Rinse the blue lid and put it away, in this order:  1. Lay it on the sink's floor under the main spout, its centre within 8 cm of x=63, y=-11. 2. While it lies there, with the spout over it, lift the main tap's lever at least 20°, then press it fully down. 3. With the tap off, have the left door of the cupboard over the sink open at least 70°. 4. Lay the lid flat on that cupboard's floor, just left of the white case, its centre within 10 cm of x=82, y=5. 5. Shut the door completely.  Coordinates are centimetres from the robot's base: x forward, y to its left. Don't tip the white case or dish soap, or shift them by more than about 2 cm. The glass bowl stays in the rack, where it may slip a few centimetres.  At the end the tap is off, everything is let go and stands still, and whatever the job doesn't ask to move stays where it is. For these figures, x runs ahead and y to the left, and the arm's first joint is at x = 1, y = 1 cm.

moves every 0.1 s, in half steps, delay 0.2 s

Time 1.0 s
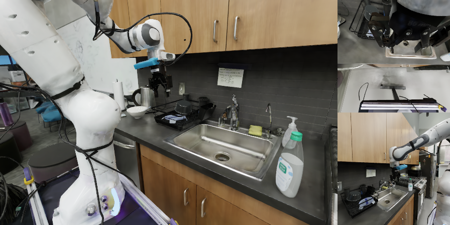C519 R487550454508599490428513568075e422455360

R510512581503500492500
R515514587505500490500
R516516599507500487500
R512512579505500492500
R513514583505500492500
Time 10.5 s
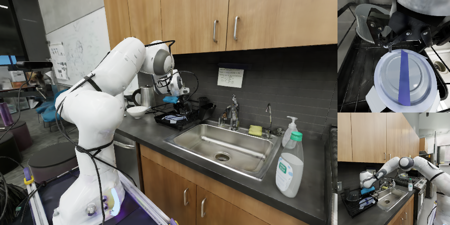C519 R522606541520598508433508574089e475502429

R496504498498436496500
R493504492498452496500
R493504487498468496500
R495504484498480496500
R495504482496484494500
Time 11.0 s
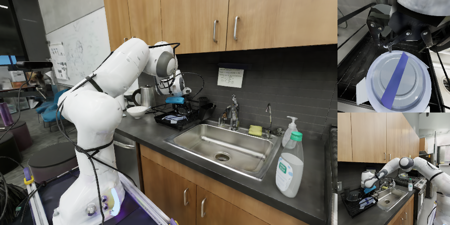C519 R522607544517598514416506555089e477502427

R495504482496488494500
R495504482496488496500
R497504482496492496500
R499504482496492498500
R499504482496494496500
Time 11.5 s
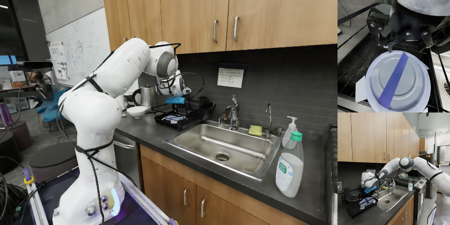C519 R521607544517597515414507551089e478502427

R499504482498494496500
R499504482498496498500
R499504482
R499504482
R499504482
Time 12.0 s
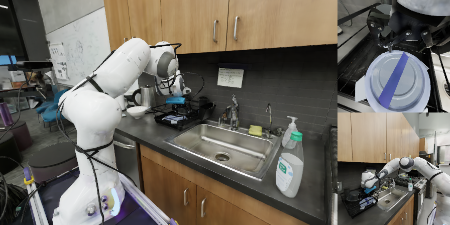C519 R521607544517597515414507550089e478502426

R498504480496496498500
R499478486496498496460
R499452492494498496460
R505444467483508491460
R517444438473518484460
